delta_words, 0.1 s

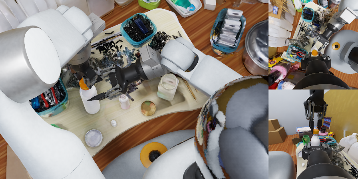R -137 1088 445, -89 38 -25, -27 0 96, 48. L -141 1014 443, 0 100 0, 77 0 -64, 37. Camera 1230, 0 92 38, 100 0 0

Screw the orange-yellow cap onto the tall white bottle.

R right 0 tipaway 0 close 43 L down 4 tipaway 0 close 37
